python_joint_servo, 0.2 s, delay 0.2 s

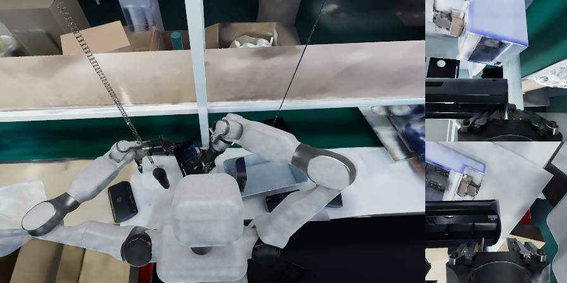R joints -87 -60 72 110 -91 9 61, 302 25 287, -21 51 -83, -92 -38 0, 39. L joints 127 15 -93 -112 98 -12 -34, 477 90 248, 36 -85 -38, 92 38 1, 5. Camera -91 -48 1183, 52 0 -85, -4 -100 -2
right.servo_j([-1.513, -1.041, 1.249, 1.916, -1.594, 0.165, 1.068])
right.gripper.move(0.039)
left.servo_j([2.222, 0.257, -1.626, -1.954, 1.715, -0.206, -0.586])
left.gripper.move(0.005)

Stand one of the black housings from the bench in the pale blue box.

right.servo_j([-1.573, -1.070, 1.242, 1.954, -1.602, 0.148, 0.983])
right.gripper.move(0.040)
left.gripper.move(0.000)
